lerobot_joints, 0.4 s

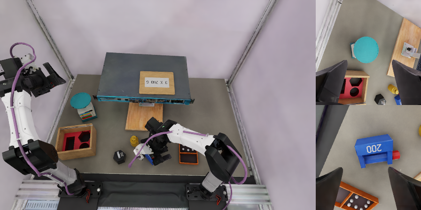R joints 50 93 63 -52 -21 -71, 169 -60 76, -22 32 -92, 85 53 -2, 88. L joints 26 92 107 -56 21 -12, 394 428 333, 78 -1 -62, 30 -87 39, 88. Camera -140 -46 964, 57 -1 -82, 2 -100 3
{"right_j1.pos": 49.6, "right_j2.pos": 93.5, "right_j3.pos": 62.8, "right_j4.pos": -52.4, "right_j5.pos": -20.8, "right_j6.pos": -71.0, "right_grip.pos": 100, "left_j1.pos": 25.8, "left_j2.pos": 92.2, "left_j3.pos": 106.9, "left_j4.pos": -55.6, "left_j5.pos": 20.7, "left_j6.pos": -12.2, "left_grip.pos": 100}

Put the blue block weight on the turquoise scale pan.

{"right_j1.pos": 53.0, "right_j2.pos": 100.2, "right_j3.pos": 68.8, "right_j4.pos": -53.9, "right_j5.pos": -19.5, "right_j6.pos": -76.6, "right_grip.pos": 100, "left_j1.pos": 25.8, "left_j2.pos": 92.2, "left_j3.pos": 106.9, "left_j4.pos": -55.6, "left_j5.pos": 20.7, "left_j6.pos": -12.2, "left_grip.pos": 100}
